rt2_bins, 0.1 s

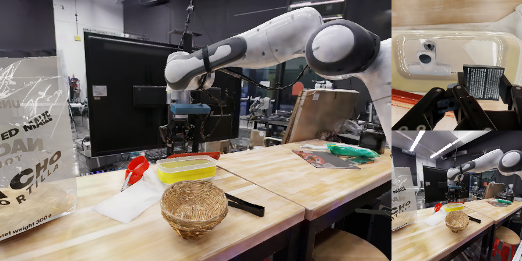R 656 177 124, -1 0 -100, 11 99 -1, 44. Camera -32 604 345, 79 -58 -18, -59 -81 4

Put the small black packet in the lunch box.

0 128 128 117 128 128 128 128
